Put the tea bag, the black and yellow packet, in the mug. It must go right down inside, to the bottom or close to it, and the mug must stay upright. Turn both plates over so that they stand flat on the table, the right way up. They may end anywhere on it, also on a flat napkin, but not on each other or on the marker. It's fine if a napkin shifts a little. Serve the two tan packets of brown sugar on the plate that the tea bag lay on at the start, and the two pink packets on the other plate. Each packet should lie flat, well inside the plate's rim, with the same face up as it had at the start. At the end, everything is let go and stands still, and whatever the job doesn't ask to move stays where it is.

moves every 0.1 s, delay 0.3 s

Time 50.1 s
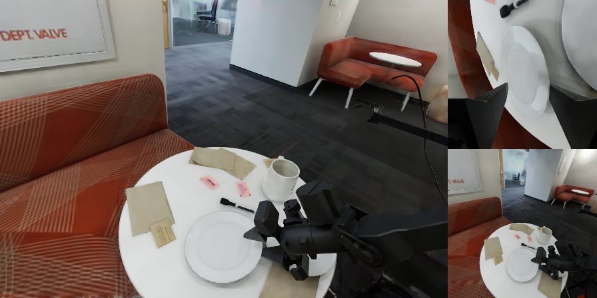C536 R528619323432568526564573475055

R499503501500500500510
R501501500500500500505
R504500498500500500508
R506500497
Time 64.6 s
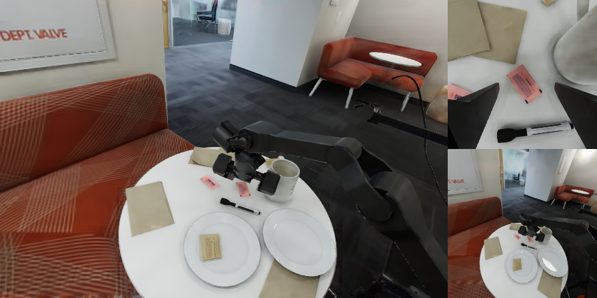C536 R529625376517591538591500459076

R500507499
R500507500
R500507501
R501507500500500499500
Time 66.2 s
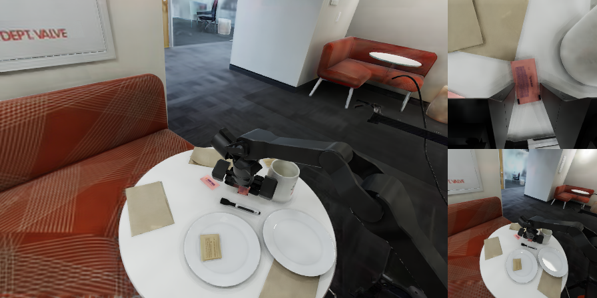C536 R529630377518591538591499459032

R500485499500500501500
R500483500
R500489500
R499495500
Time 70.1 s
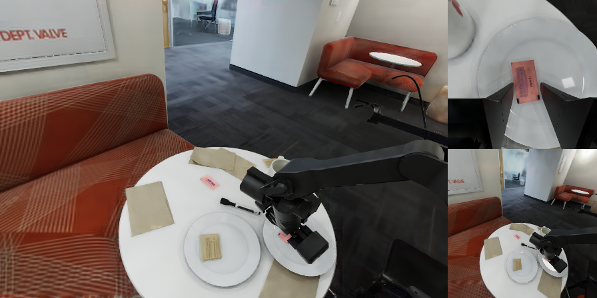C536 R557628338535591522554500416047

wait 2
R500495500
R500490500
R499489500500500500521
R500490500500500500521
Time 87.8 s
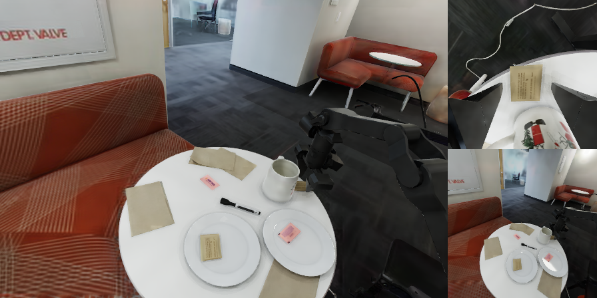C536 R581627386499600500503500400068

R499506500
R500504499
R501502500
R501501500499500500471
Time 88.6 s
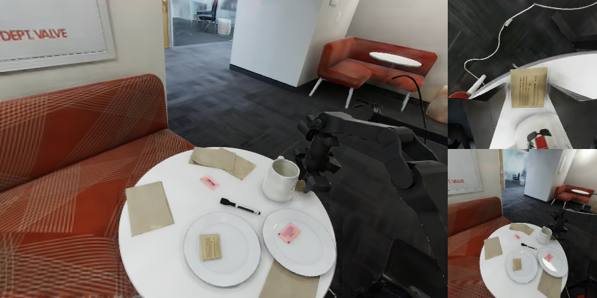C536 R581630386500600498503498400045

hold
R500495500500500500506
R500488500
R500490500
R500489500502500500500
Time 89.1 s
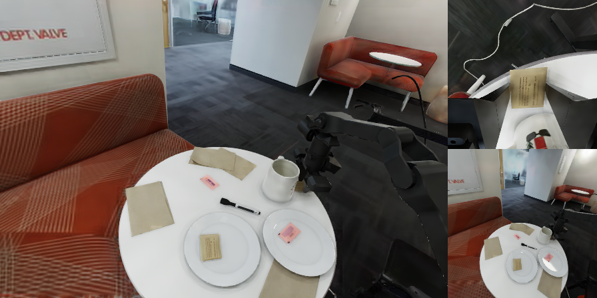C536 R581630386500600498503498400046

R500487500
R500491500
R500496500
hold
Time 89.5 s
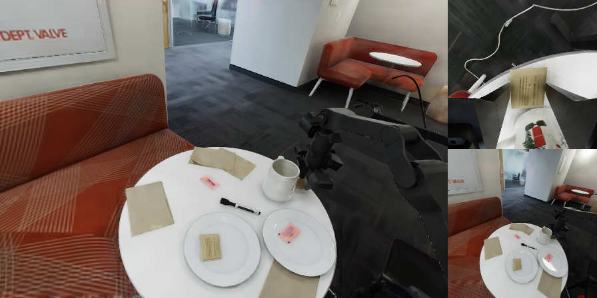C536 R581625386500600500503500400046

hold
hold
R501493491499496497500
R506478467494485488500
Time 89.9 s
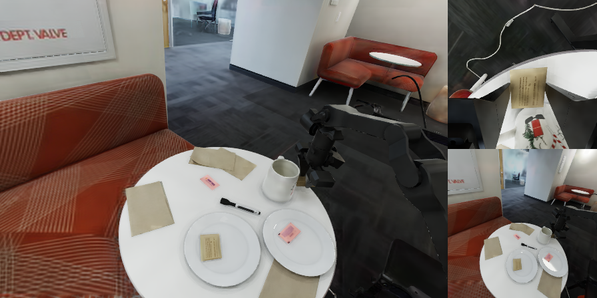C536 R581624386500600499503499400046

R514460440488473478500
R523448426485466472500
R525449431485467474500
R520464453489476482500
R510485479495490492500
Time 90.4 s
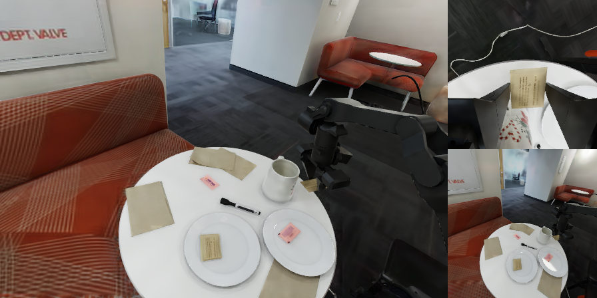C536 R585611366526596490531482407046

R503497496499498498500
hold
hold
hold
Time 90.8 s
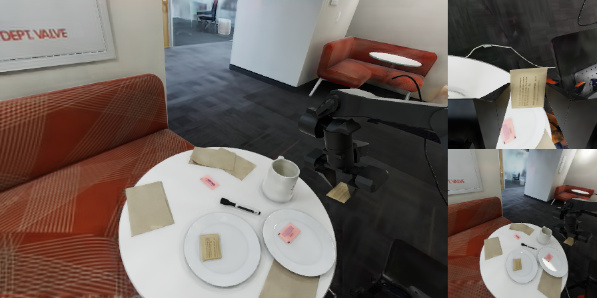C536 R590601355543590489546468417046

R490504500499496502500
R463515499498486507500
R428528496497472513500
R399538486496461519500
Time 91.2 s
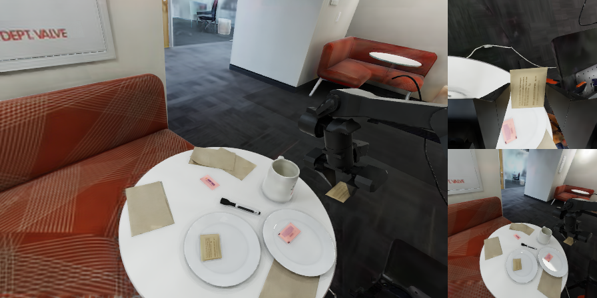C536 R589601355542590489547468418046

R384542472495454521500
R383540456494451521500
R395534447495454519500
R419526449496462516500
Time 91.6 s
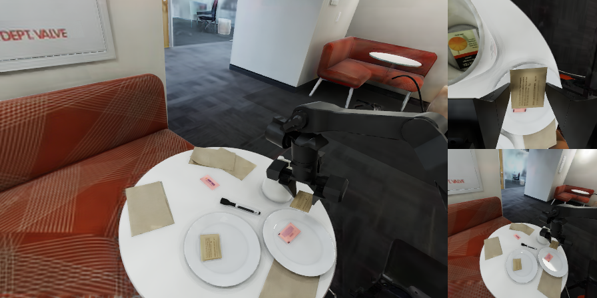C536 R553615349523597500586480452046

R451516464497476510500
R481506485499490504500
R497501498
hold
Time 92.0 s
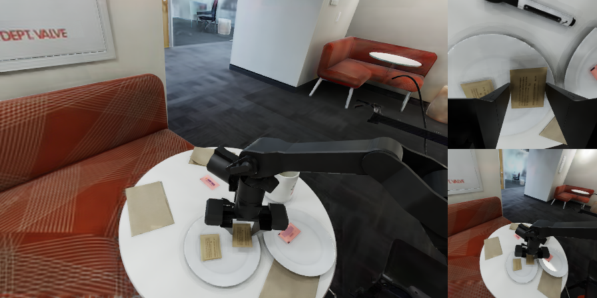C536 R519626330500600500600500504046

hold
hold
hold
R499503500500502500500
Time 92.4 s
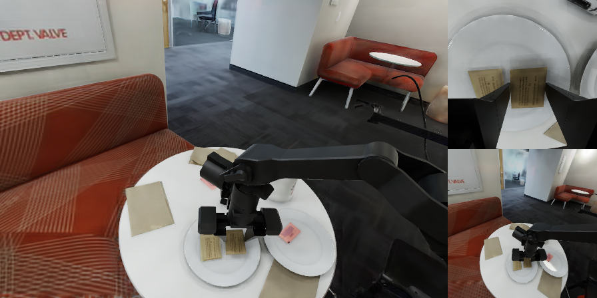C536 R519626329500600499600500505046

R498506499500503500500
R499508498500504500500
R500506498
R500502500500501500514
R500500500500500500513
R500500500500500500508
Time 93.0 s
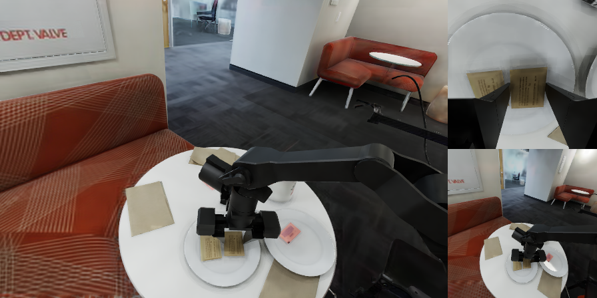C536 R519628329500600500600500502046

hold
hold
hold
hold
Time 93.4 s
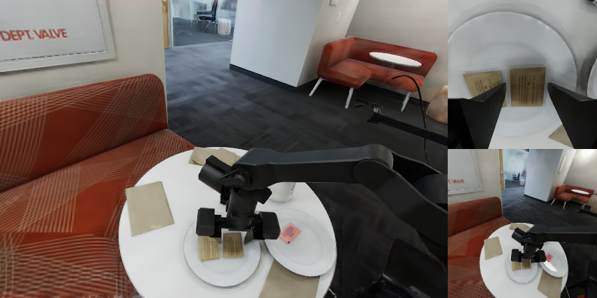C536 R518628329500600500600500501058

R500496500
R501492500
R500489500500500500512
R500489501500500500512
R500489501500500500520
R500490500500500500513
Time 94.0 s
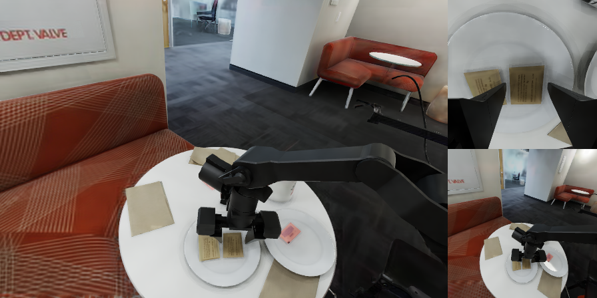C536 R519626329500600499600500501065

R500493500500500500507
R500497500
hold
hold
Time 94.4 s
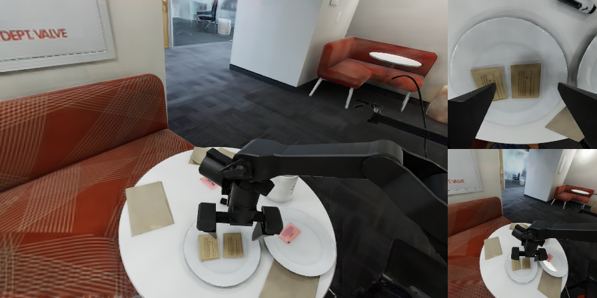C536 R519623329501600499600499501086

hold
R498498503501498501500
R493494509504492503500
R489490516506485505500
R487486520508481506500
R488486520508482506500
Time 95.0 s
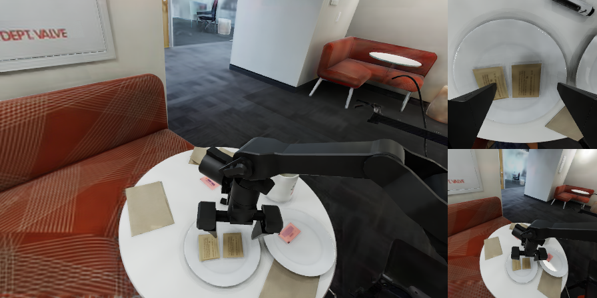C536 R518622330499600501600501505086

R492491513506487504500
R496496506503494502500
R499498502
hold
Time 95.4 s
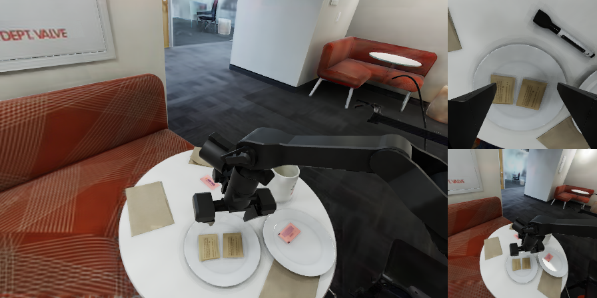C536 R513617337490599509596507529086

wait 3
R496502509502499501500
R484506536509495504500
R474510567518491507500
R471511588525488509500
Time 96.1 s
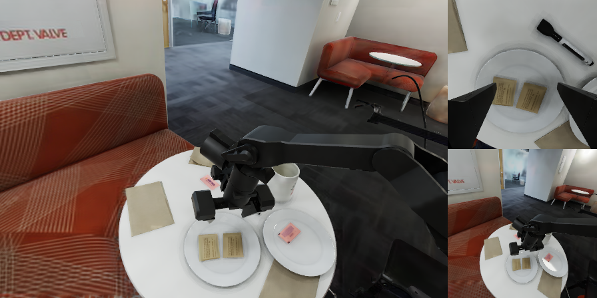C536 R513617338489599511595507530086

R476508592527489507500
R484506580524491504500
R492502552516495502500
R497501522507497501500
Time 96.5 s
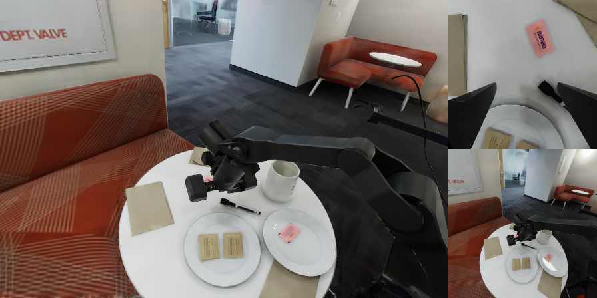C536 R503622369476590536589505546086

R499500505
hold
hold
hold
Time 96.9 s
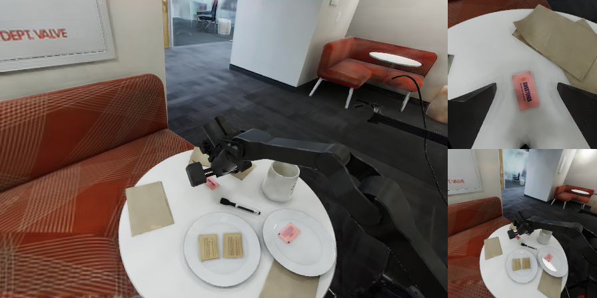C536 R501623383473584547587500550086

hold
R500506500498500499486
R500509500497500499486
R500508499
R500507500498500499493
R500508501498500499488
R500508500
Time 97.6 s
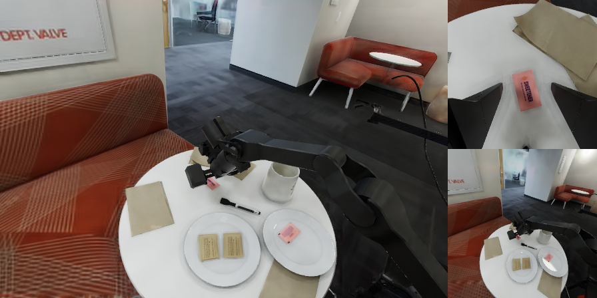C536 R501626382474585545586500550073

R500507499
R500507500500500499500
R500506500
R499503499
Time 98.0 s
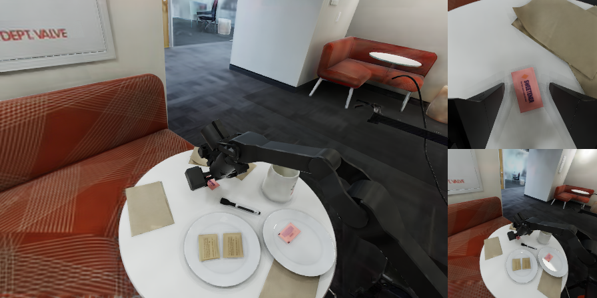C536 R501628382475586543586500550062

hold
R500501500500500500468
R501502500499500500468
R500501500500500500482
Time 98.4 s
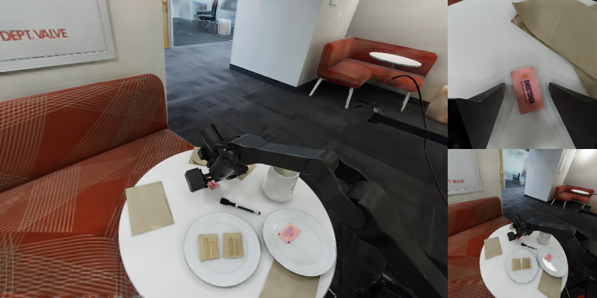C536 R501630382475587543586500550061

hold
hold
hold
R501495500499500500506
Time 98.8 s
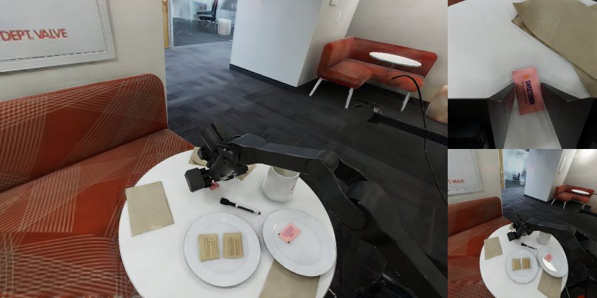C536 R501630382475586544586500550033

R500489500
R500485499
R499482500
R500488501
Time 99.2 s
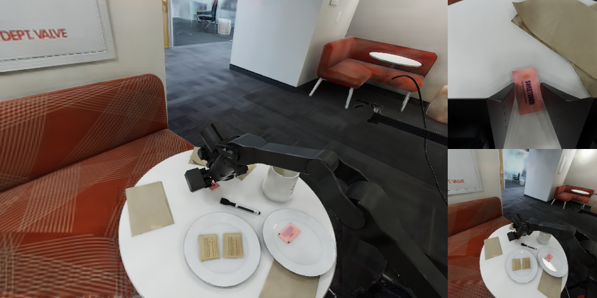C536 R501629382475587542586500551033

R499494500
R499497500
R499498500
R499498501
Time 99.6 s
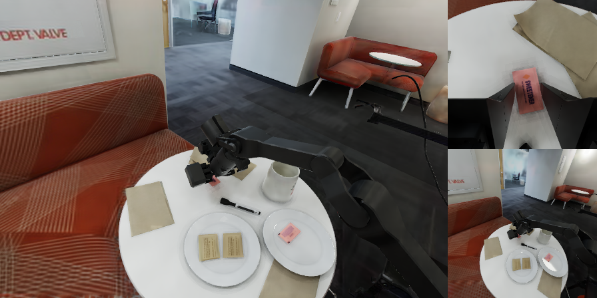C536 R501625382475587543586500551033

R499498501
R500498501
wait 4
R501500499500501500500
R504499496498504500500
R510499492496508500500
R516499488495513501500
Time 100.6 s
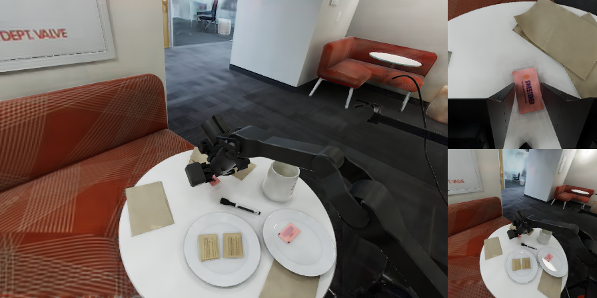C536 R501624382475587543586500550033

R523500484494516500500
R528500480493519500500
R533499477493522500500
R537499473494525500500
